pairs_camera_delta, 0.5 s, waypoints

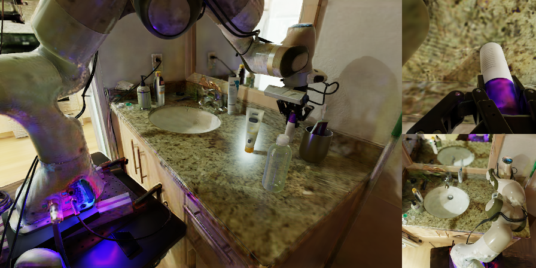R 360 -43 787, 18 81 56, -58 -37 72, 36. Camera 384, 2 -89 -45

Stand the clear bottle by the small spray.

position x=+0 y=-2 z=-1 rotation rx=+0.1 ry=-0.1 rz=+0.1 grip=+18
